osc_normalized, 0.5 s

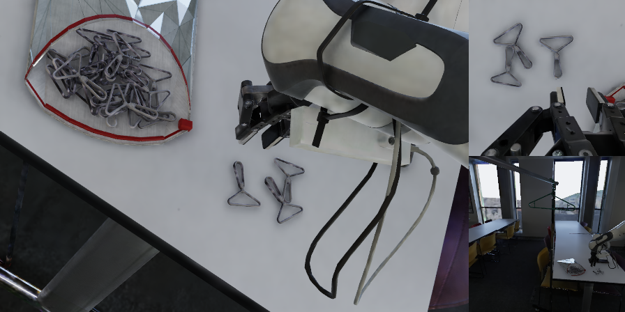R 633 -253 77, 0 0 -100, 16 99 0, 31. Camera 302 210 696, 38 -52 -76, -22 -85 47

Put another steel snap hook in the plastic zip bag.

[-0.022, -0.071, -0.014, 0.000, 0.013, 0.049, 0.31]
